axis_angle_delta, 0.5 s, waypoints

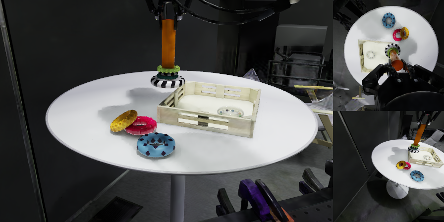R 645 101 279, -3 -1 -100, 57 82 -2, 39. Camera -159 380 366, 88 -30 -38, -32 -95 1

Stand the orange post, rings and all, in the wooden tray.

position: 7.3 -14.7 -4.6; rotation: -0.13 -0.92 -0.36 1.2; gripper: 0.0
